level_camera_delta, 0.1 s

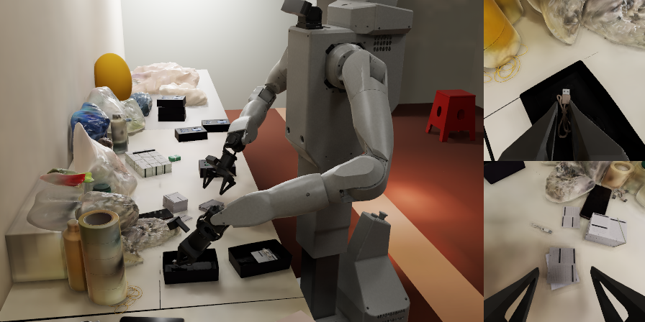R -113 818 1920, -43 75 -51, -78 -2 63, 84. L -187 843 1418, -56 79 24, 40 1 92, 19. Camera 897, 0 34 94, 100 0 0

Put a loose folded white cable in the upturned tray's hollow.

R498499501500500501501 L498506508502502501481
